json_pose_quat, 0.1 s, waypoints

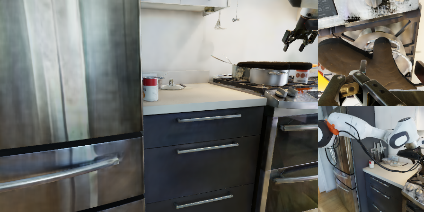R 645 -502 239, 45 -21 -87, 43 90 0, 76. Camera 13 559 214, 87 -43 -24, -44 -90 0
{"arm": {"position": [0.645, -0.502, 0.239], "rotation": [0.253, 0.212, 0.942, -0.057], "gripper": 0.076}}

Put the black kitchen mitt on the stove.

{"arm": {"position": [0.606, -0.479, 0.269], "rotation": [0.245, 0.214, 0.944, -0.058], "gripper": 0.088}}
